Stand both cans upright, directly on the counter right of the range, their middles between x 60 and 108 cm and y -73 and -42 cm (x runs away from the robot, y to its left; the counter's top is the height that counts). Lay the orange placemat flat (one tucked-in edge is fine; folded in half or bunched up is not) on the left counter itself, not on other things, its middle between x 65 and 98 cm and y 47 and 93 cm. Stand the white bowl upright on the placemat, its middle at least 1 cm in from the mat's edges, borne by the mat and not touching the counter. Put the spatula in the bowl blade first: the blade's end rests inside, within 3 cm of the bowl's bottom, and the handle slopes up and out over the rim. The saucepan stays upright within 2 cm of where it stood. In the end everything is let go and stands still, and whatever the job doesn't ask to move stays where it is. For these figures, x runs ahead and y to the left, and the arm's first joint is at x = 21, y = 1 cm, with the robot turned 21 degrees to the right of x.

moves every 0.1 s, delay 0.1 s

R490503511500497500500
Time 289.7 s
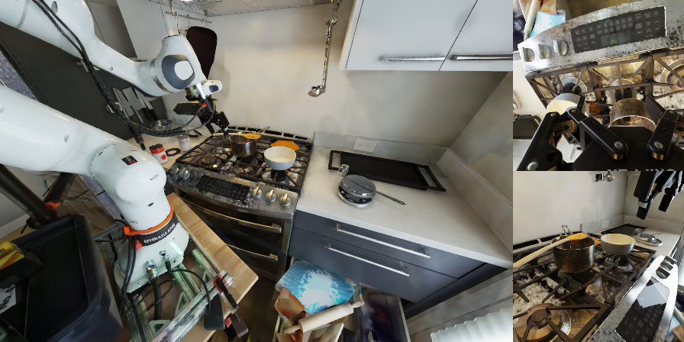C536 R457576421525596511420514559089e391480310

R481506521501493501500
R472508531501491501500
R468509538501489502500
R467509541501489502500
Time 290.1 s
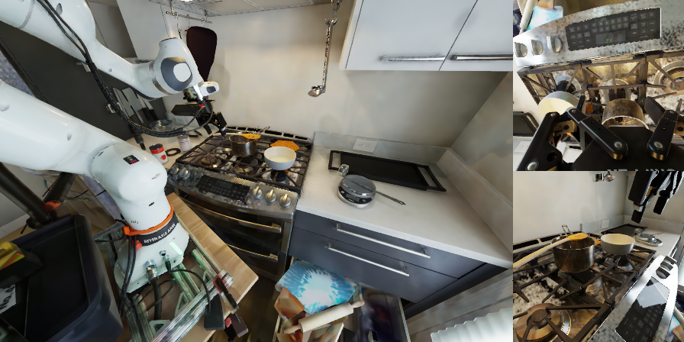C536 R452578425524596512417514554089e393479311

R467509543501490503500
R467509543501490503500
R467509543501490504500
R466509544501490504500
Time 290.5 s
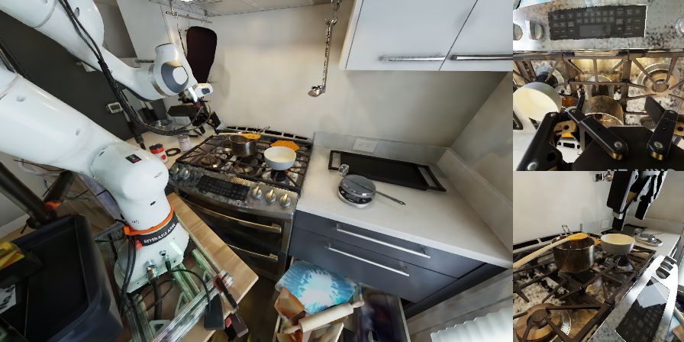C536 R443580435522596515411513544089e397476317

R466510544501490504500
R466510544501489504500
R466510543501489503500
R467510543501489503500
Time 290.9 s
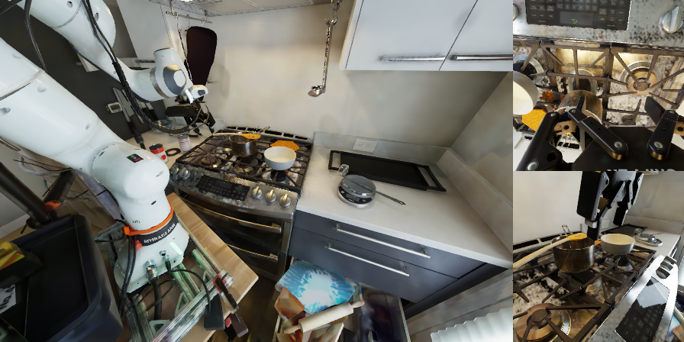C536 R432583446518597518407511535089e402474326

R468510543500488502500
R469510543500488502500
R469510544500488502500
R469510544501488502500
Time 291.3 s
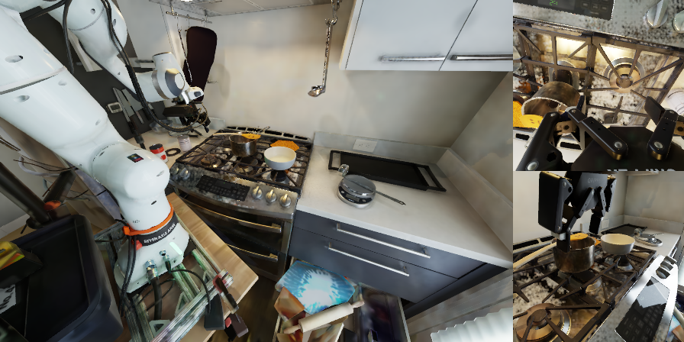C536 R422586456514597520403509524089e406473335

R468511544501488502500
R468511543501488502500
R467511543500489503500
R467512543500489503500
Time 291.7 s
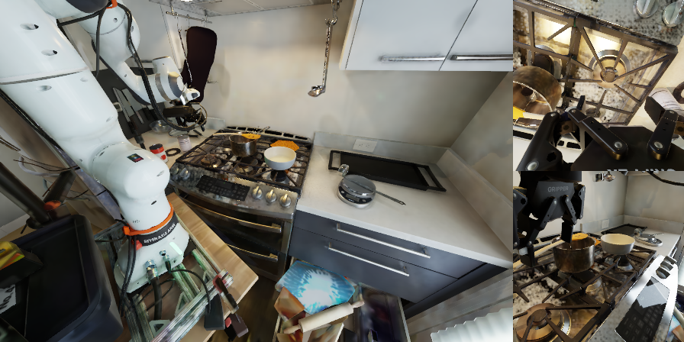C536 R413590466510597522401507512089e411474346

R467512544500490503500
R466513544501490503500
R465514543501490503500
R465515542501490503500
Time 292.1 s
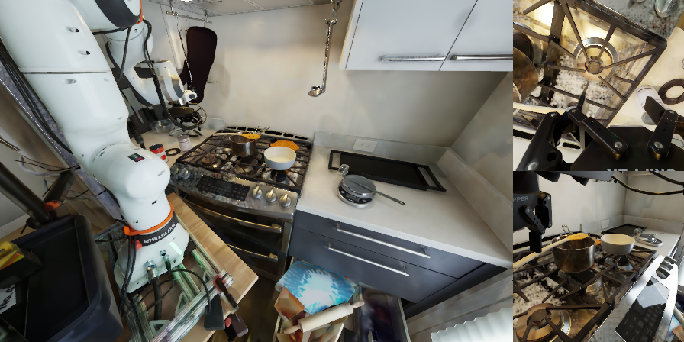C536 R404593476505597522400506500089e416476357

R464515542500491503500
R464516541500491503500
R464517540500491503500
R465519538500491502500
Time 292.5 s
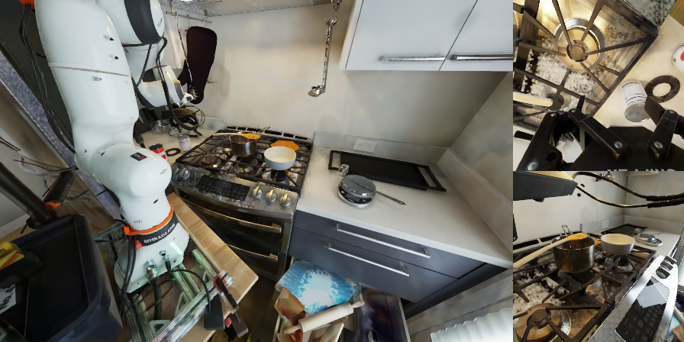C536 R393598485501597523401503488089e421481369

R466520537500491502500
R477515528500494501500
R480514525499494501500
R484513523499494500500
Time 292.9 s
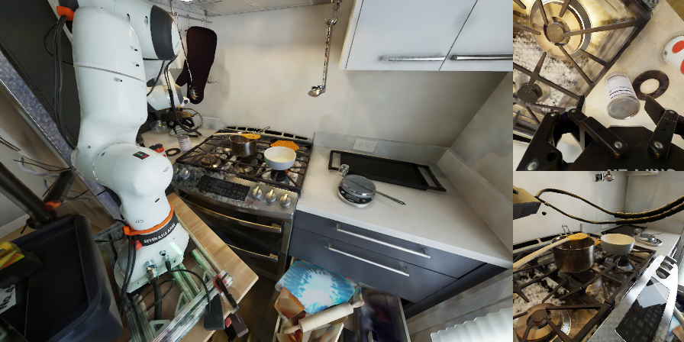C536 R382603493495597523402500479089e423488379

R484512522499494499500
R490509517499495499500
R491508516499495499500
R494507514499495498500
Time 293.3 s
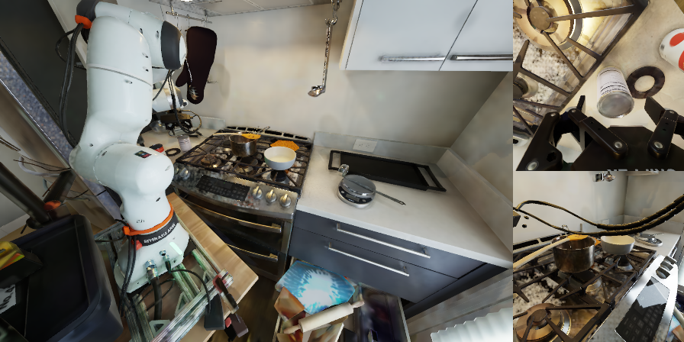C536 R377607497493597522403498475089e423492385

R495506513500495498500
R495505512500496498500
R496505511500496498500
R497504511500496498500
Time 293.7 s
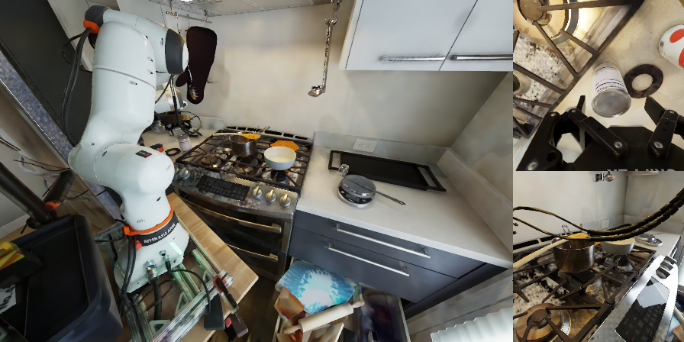C536 R374609500491597522404498472089e423495388

R497504511499496498500
R497504510499496498500
R499503509499497497500
R501502507500498497500
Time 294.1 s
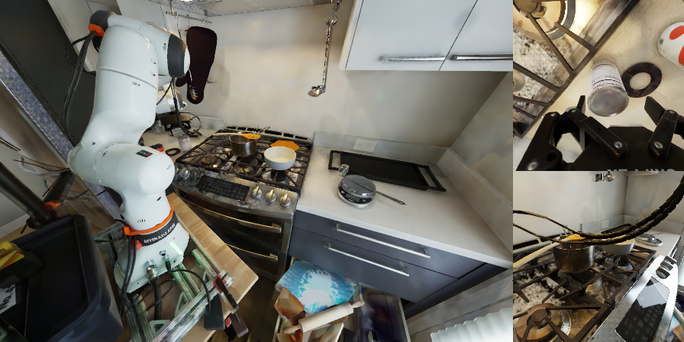C536 R372610501490597522405497469089e423497390

R503501505500498497500
R504500504500498497500
R505499504
R505499504
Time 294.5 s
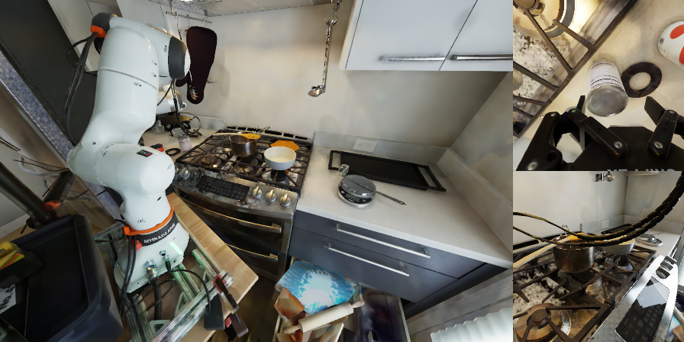C536 R371611502491597522405498469089e423497391

R504499503
R502499502
hold
hold
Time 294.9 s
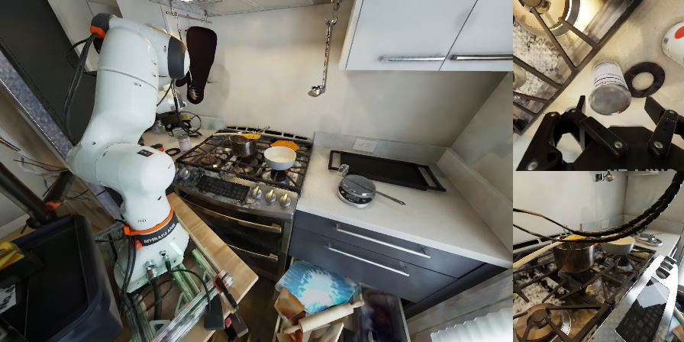C536 R372610503492597522405500467089e422498391

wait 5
R500503500
R500506501
R500509501
R500510502
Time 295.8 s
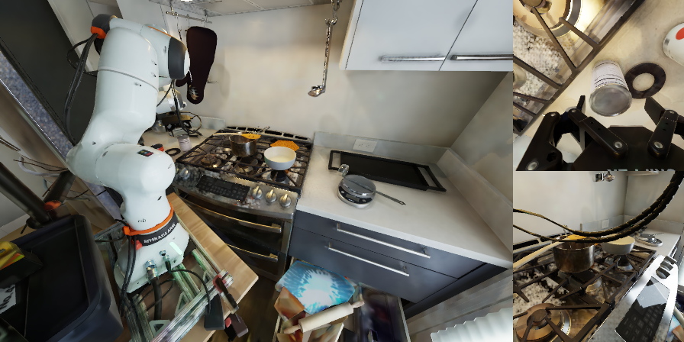C536 R373611503493597521406500467089e422498391

R499510503
R498510504
R498510504
R498510504
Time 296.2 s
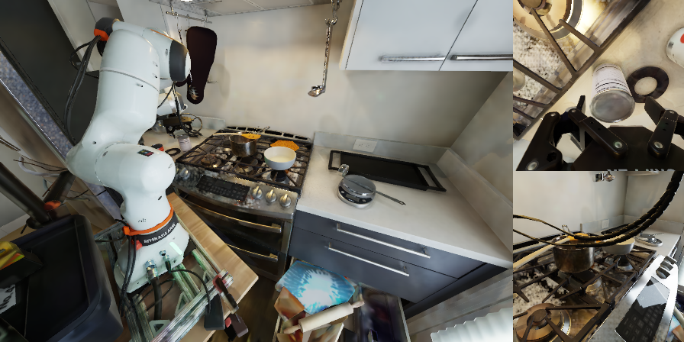C536 R373614503494598520406501467089e422499393

R497509505
R496508506502502502500
R496508508502502502500
R495508508502502502500
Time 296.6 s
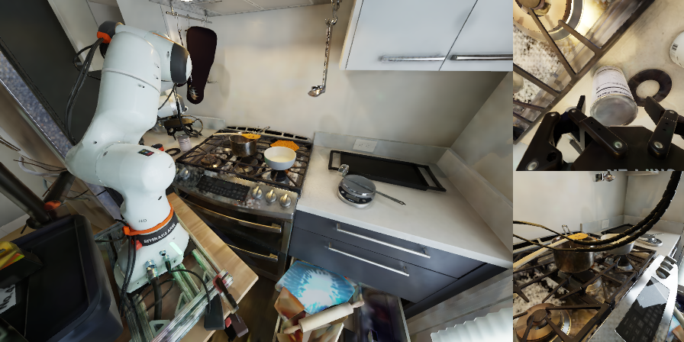C536 R373617503494598519406501466089e422501394

R495509509502502502500
R495509509502502502500
R495509509503502502500
R494509509503502502500
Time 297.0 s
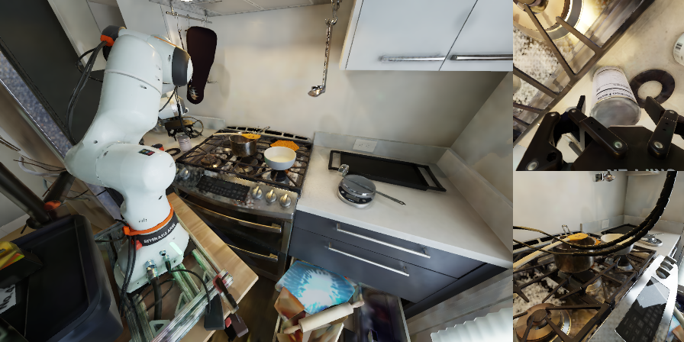C536 R373620504494598519406501466089e422503396

R495506508503502502500
R494505509502502502500
R494504510502503502500
R494504512502503502500
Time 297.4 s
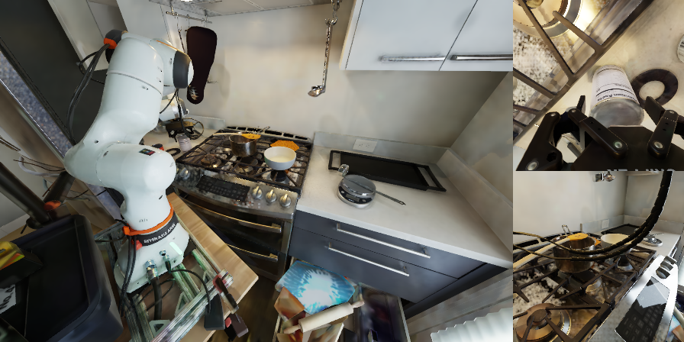C536 R373622505494598519406501465089e421505397

R494505512502503502500
R495505512502502502500
R495506511502502501500
R496504509501502501500
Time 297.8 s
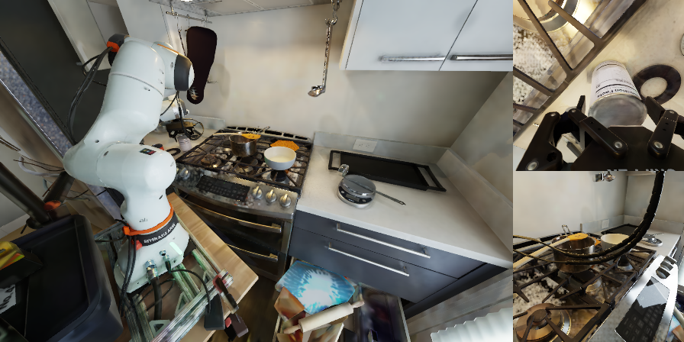C536 R372623508493598520406500466089e421507399

R496502507501502501500
R497501505501503501500
R498500503
R498500502
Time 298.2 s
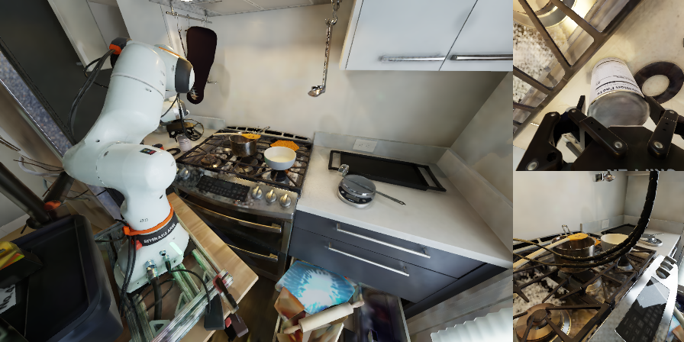C536 R371624509493598520406500466089e420509400

R498499501
hold
R499499501501502501460
R500499501501501501460
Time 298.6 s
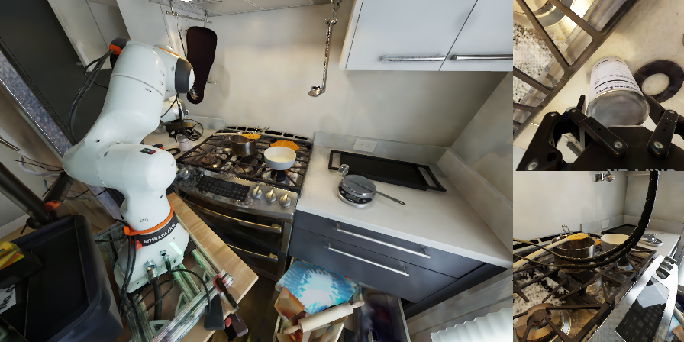C536 R371624510493598521406500467087e420509400

R500499501501500501460
R500499500501500501460
R499496500501500501460
R499493500501500501460
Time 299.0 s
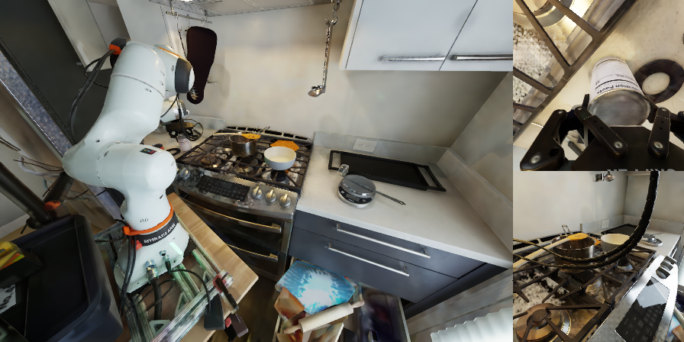C536 R371624510493598521405500468077e420509400

R499491500
R499488500
R499485500
R499482500
R499479500
R499476500
R499476499
R499479498
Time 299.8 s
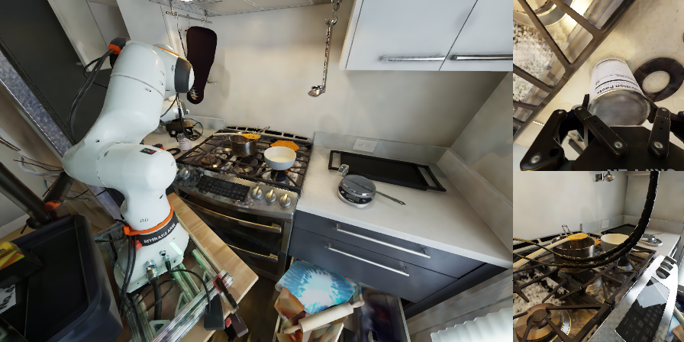C536 R371623510493597522405500468077e420508400

R500482497
R500484496
R500485496
R499485496
